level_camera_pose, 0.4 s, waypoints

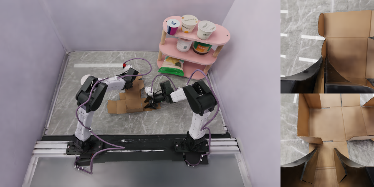R 59 928 465, -90 44 -4, -5 -2 100, 41. L -85 919 617, -17 71 68, 99 13 11, 5. Camera 949, 2 86 51, 100 -3 0
R515732366410544496495498600041 L479730404483571568599513511005

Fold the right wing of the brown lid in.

R516734366412547496496501600040 L479730404483571568599513511021
